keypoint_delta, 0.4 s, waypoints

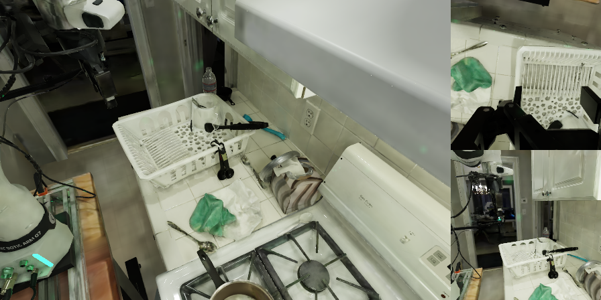R -271 308 495, -3 99 11, -62 -11 78, 63. Camera 712, 0 69 72, 100 0 0

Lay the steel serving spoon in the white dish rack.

R580638435462496512551508468
